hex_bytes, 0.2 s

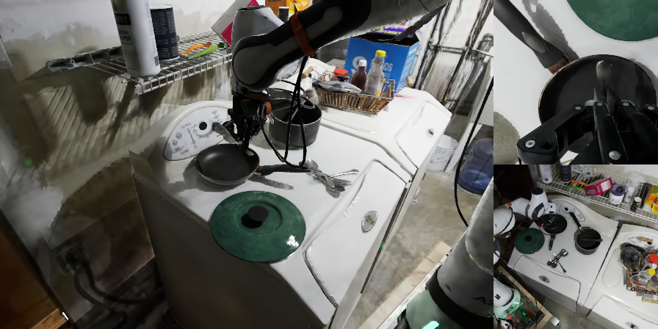R 0 424 679, -3 100 1, -82 -2 -57, 9. Camera 548, 1 58 81, 100 -2 0

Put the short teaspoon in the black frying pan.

74D9078928077F5787FF4
